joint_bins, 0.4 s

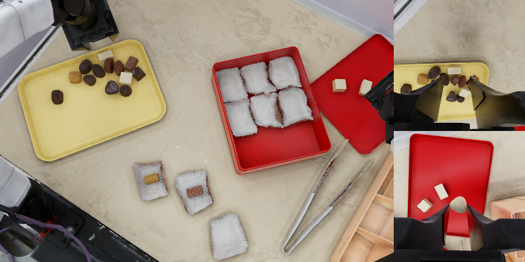R joints 14 134 115 -30 19 21, 582 -205 73, 67 -17 -73, -25 -97 -1, 32. L joints 11 102 75 -41 -13 -40, 375 397 73, 28 29 -91, 80 -60 6, 52. Camera 153 -2 751, 22 14 -96, 53 -85 0

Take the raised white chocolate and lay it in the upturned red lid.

128 128 127 129 129 129 65 128 128 128 128 128 128 153
